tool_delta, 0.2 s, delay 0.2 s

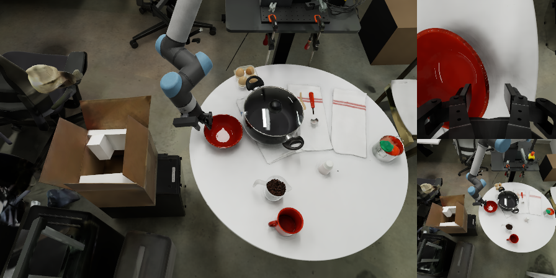R -17 1042 613, 37 93 -4, -92 37 13, 42. Camera 1106, 0 88 47, 100 0 0

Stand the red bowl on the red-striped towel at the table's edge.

R502498512500500500496
